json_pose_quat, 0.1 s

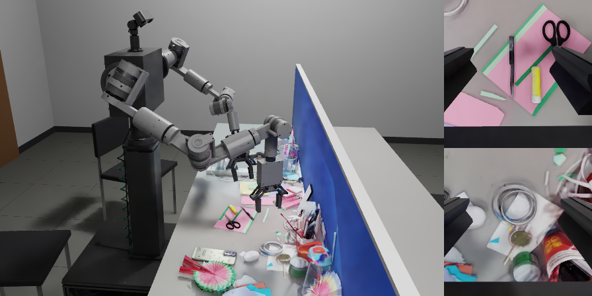R 545 -379 160, 0 1 -100, 89 45 1, 74. L 438 -121 166, 22 -45 -86, -90 -44 1, 64. Camera 504 -1778 917, -9 93 -34, 100 10 0
{"right": {"position": [0.545, -0.379, 0.160], "rotation": [0.001, -0.524, -0.852, -0.004], "gripper": 0.074}, "left": {"position": [0.438, -0.121, 0.166], "rotation": [0.140, 0.820, -0.509, 0.220], "gripper": 0.064}}

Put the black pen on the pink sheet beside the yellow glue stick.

{"right": {"position": [0.543, -0.378, 0.159], "rotation": [0.002, -0.526, -0.851, -0.002]}, "left": {"position": [0.436, -0.112, 0.185], "rotation": [0.140, 0.820, -0.509, 0.221], "gripper": 0.074}}
